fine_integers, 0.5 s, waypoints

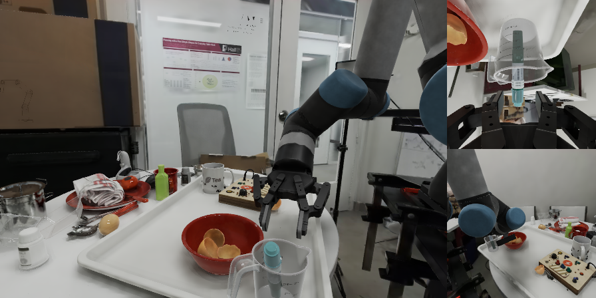R 314 161 131, 0 86 -51, -100 1 2, 44. Camera 275 488 307, 39 -90 -18, -92 -40 1
31373,16140,13126,-15727,16086,9231,4376

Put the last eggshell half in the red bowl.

31528,15831,17119,-15790,16112,9140,7680
